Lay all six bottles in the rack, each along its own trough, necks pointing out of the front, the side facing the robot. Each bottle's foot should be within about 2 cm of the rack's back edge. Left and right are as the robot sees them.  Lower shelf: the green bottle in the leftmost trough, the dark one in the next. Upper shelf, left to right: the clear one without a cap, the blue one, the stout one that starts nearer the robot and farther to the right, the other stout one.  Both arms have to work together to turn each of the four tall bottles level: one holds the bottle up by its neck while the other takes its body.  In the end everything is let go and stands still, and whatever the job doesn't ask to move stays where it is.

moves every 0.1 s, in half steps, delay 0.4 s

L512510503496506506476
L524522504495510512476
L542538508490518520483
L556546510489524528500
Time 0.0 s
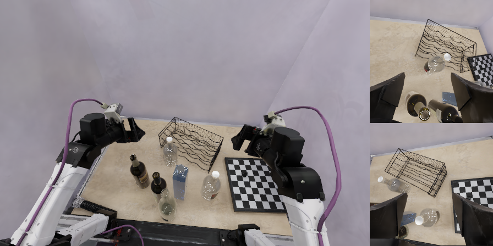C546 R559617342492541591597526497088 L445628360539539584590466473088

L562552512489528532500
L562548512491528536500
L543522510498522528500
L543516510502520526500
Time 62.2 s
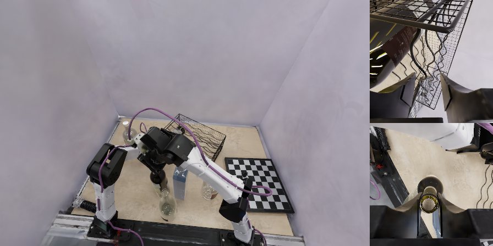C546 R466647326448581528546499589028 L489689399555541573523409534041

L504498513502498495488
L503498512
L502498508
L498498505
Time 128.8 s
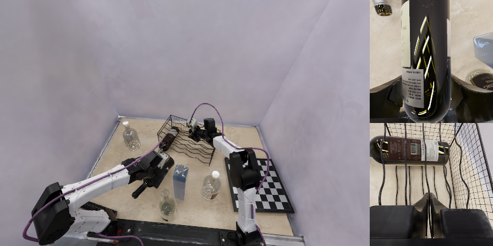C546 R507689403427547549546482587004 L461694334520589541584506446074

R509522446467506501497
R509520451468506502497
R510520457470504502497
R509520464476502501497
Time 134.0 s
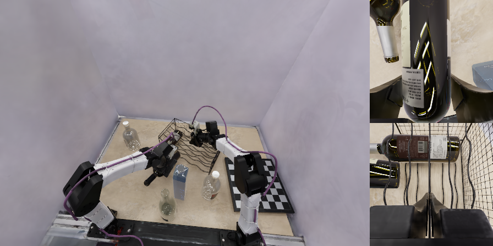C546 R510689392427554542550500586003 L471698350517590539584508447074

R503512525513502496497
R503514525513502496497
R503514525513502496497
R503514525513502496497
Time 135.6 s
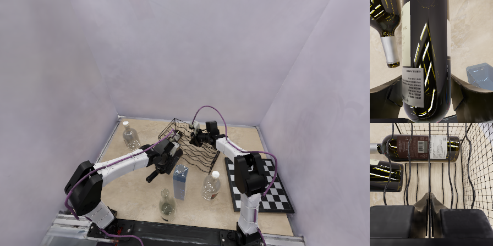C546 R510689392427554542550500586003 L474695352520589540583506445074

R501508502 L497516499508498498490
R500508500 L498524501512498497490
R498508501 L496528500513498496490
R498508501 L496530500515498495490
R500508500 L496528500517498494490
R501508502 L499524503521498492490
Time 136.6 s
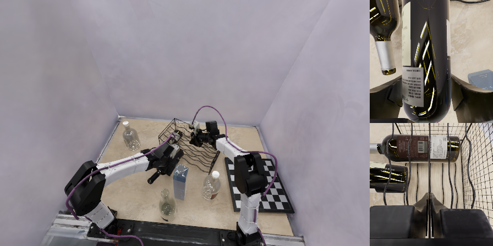C546 R510689392427554542550500586003 L475700354524586546584506445074

R500508500 L494512496515500495490
R501508502 L493514495515500495490
R501508502 L492512493514500497490
R501508502 L492510493513498498490
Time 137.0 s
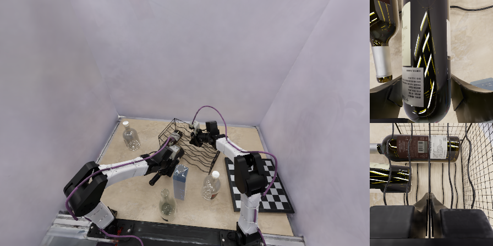C546 R510689392427554542550500586003 L476704355527581552584506446074

R498508501 L491510491511498499490
R498508501 L491508491509498500490
R498508501 L490506489507498501490
R501508502 L490504489
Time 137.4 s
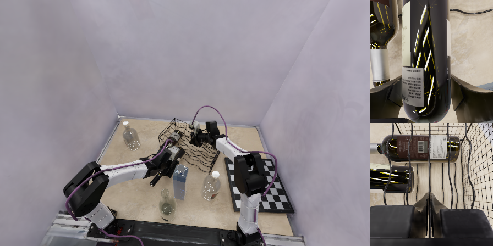C546 R510689392427554542550500586003 L477706356530577556584506446074

R501508502 L490504489
R501508502 L490504489
R498508501 L490504489
R498508501 L490502489
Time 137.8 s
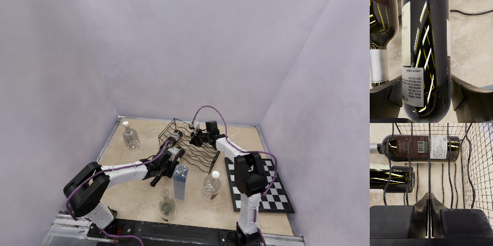C546 R510689392427554542550500586003 L477706356530576557584507447074

R500508500 L491500491
R501508502 L493500495
R501508502 L496500497
R501508502
R498508501
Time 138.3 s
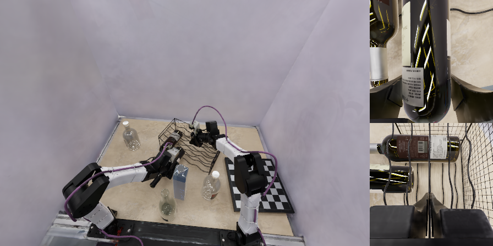C546 R510689392427554542550500586003 L477707355530575559584508447074

R498508501
R500508500 L498498501500500496490
R501508502 L501498502503500492490
R501508502 L503496505505500491490
R501508502 L507496510506502490490
R498508501 L515496517506502490490
R498508501 L519496522508502489490
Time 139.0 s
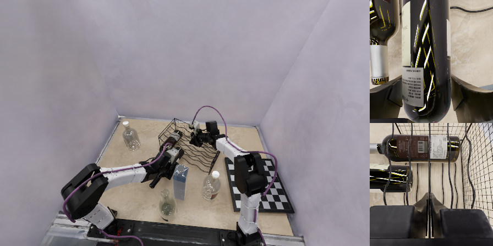C546 R510689392427554542550500586003 L476707355530575560585509447074

R498508501 L525494532508502489490
R501508502 L528496540508502489490
R501508502 L533500549507502492490
R501508502 L536502556505502493490
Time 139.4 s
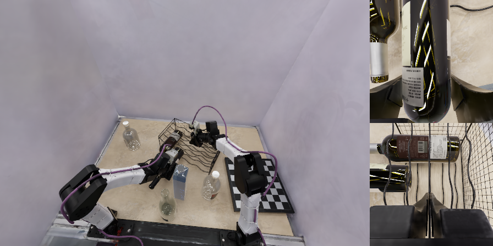C546 R510689392427554542550500586003 L476707355531573561585508447074

R498508501 L544498563505502493490
R498508501 L548490570506502490490
R500508500 L547490573506502490490
R501508502 L547488573506502490490
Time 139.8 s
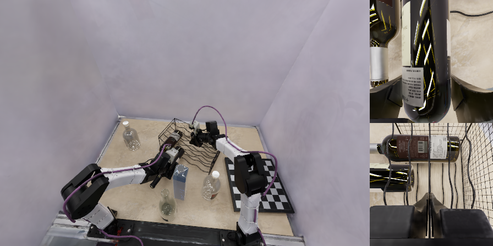C546 R510689392427554542550500586003 L477708356532572562585508448074

R501508502 L548488570505504491490
R501508502 L548488570505504491490
R500508500 L545490565505504493490
R498508501 L542492559505504493490
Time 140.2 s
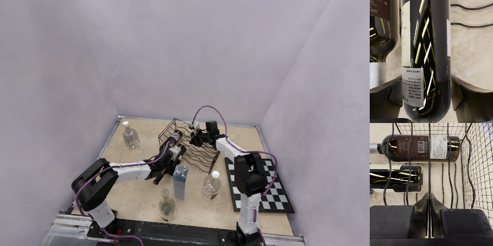C546 R510689392427554542550500586003 L480709362531572562585508448074

R501508502 L534492546504504494490
R500508500 L532492542503504492490
R501508502 L530492543503504492490
R501508502 L529492541503504492490
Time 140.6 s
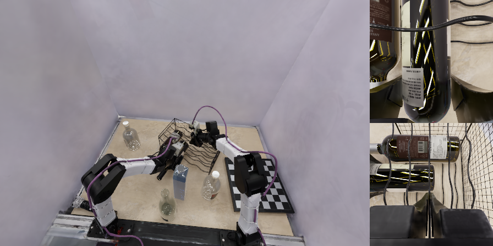C546 R510689392427554542550501586003 L484709369531571563585508448074

R501508502 L528496540501504493490
R500508500 L527500536502504495490
R500508500 L526502534502504495490
R501508502 L522506532500504496490
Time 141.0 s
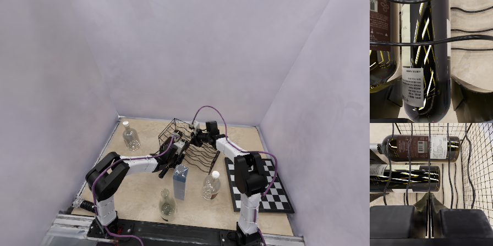C546 R510689392427554542550501586003 L486710372532571563585508448074

R501508502 L520508528
R501508502 L519510524
R501508502 L516510523
R501508502 L515510522
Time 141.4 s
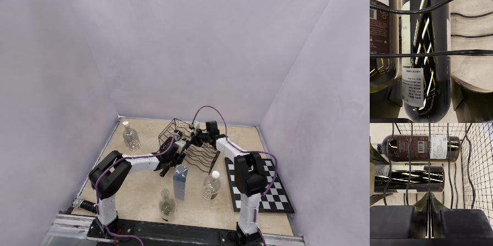C546 R510689392427554542550501586003 L487710374532570563585508448074

R500508500 L515510522
R500508500 L515510522
R501508502 L515510522
R501508502 L512510516
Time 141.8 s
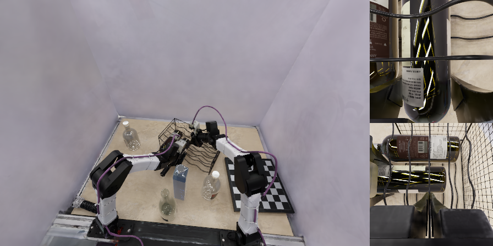C546 R510689392427554542550501586003 L488710374532570564585508448074

R501508502 L506508508
R501508502 L501508497
R500508500 L497508495
R501508502 L497508495
R501508502 L497508495
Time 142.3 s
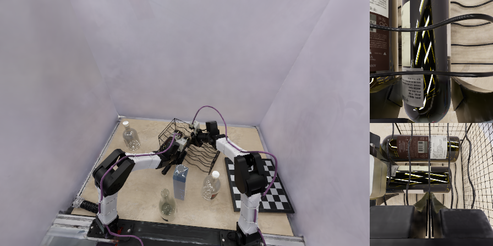C546 R510689392427554542550501586003 L489710377534569564585507448074

R501508502 L497508495
R501508502 L497508495
R500508500 L497508495
R501508502 L496506495
R501508502 L498506496
R501508502 L497508495
R500508500 L497508495496500502514
R501508502 L497506495496500502511
R501508502 L497506495496500502510
R501508502 L496506495
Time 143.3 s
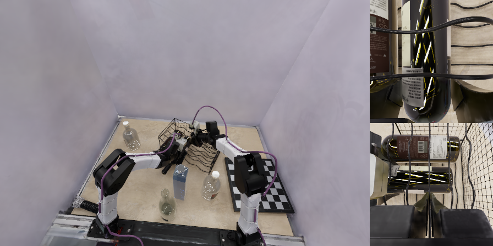C546 R510689392427554542550501586003 L490710378535569564585507447074

R501508502 L496504495
R501508502 L496504495
R501508502 L496504495
R501508502 L496504495
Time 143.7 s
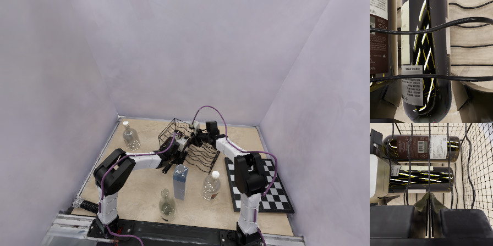C546 R510689392427554542550501586003 L490710378535569564585507447084

R501508502 L496504495
R501508502 L498502496
R500508500 L494500492
R501508502 L490498485
R501508502 L482494467
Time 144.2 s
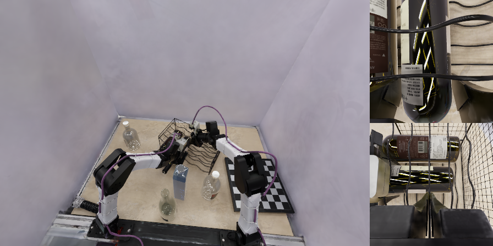C546 R510689392427554542550501586003 L490711378534569563585507447084

R500508500 L471492450498500501500
R501508502 L459490431
R501508502 L458478427500498500500
R500508500 L460476426
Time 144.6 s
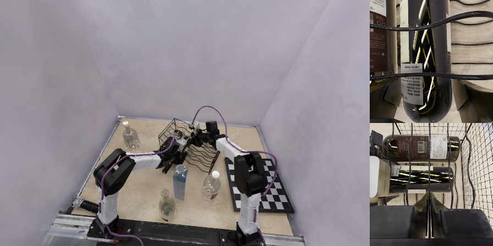C546 R510689392427554542550501586003 L489711377534570563585507447084

R501508502 L465482428
R501508502 L467492438
R501508502 L467498447499496503500
R501508502 L471500454
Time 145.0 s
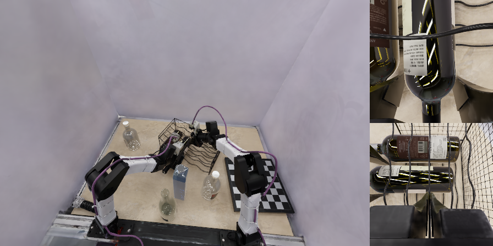C546 R510689392427554542550501586003 L484711370533572562584507447084

R501508502 L473500458
R500508500 L474500460
R500508500 L475502463499498503500
R501508502 L479504470
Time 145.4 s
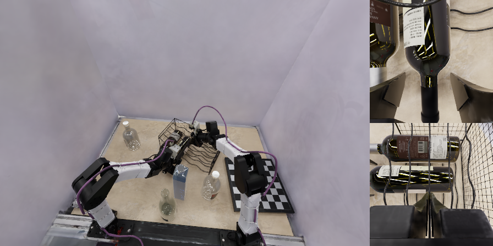C546 R510689392427554542550501586003 L480708363534571562584506447084

R501508502 L481504469497498504478
R500508500 L480506468497498504478
R501508502 L478506464497498504484
R501508502 L480506468
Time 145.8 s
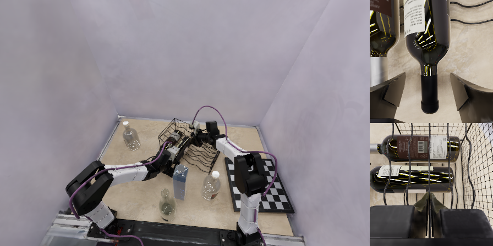C546 R510689392427554542550501586003 L479707360534571562584506447084

R501508502 L483506475
R501508502 L486506480
R501508502 L486508480
R501508502 L486508480
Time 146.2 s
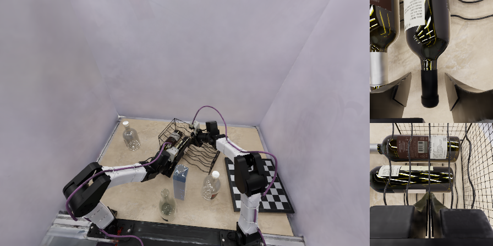C546 R510689392427554542550501586003 L477707358533572561584506447062

R501508502 L487508482
R501508502 L488506486
R500508500 L494500492
R501508502
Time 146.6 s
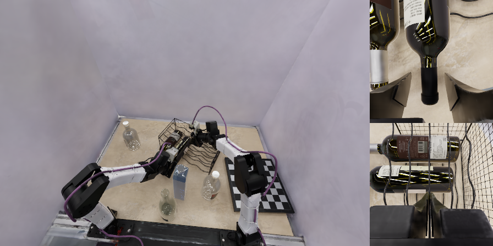C546 R510689392427554542550501586003 L477707357533572561584506447062

R501508502
R501508502
R500508500
R501508502
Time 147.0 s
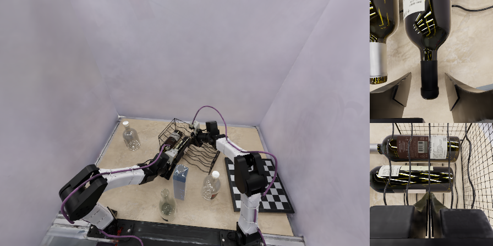C546 R510689392427554542550501586003 L475708355532573561585507447062

R501508502 L504500498500500500460
R501508502 L507500496500500500460
R501508502 L507500496500500500460
R501508502 L504500500500500500472
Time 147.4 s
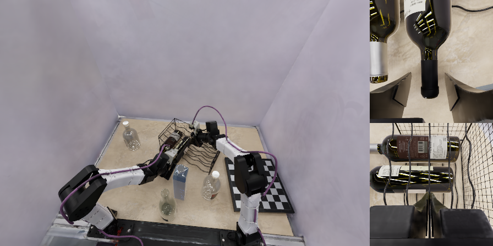C546 R510689392427554542550501586003 L475707354532573561585507448062

R501508502 L504500500500500500473
R501508502 L503500501500500500473
R501508502
R501508502
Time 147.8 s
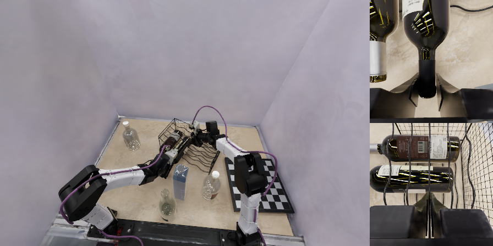C546 R510689392427554542550501586003 L476707354532572561585507448028

R501508502 L504502503
R501508502 L504506503
R500508500 L505510506
R501508502 L506512508
R501508502 L511514513
R500508500 L512516516
R501508502 L513516518
R501508502 L513516518
R501508502 L511510519
R500508500 L511506519
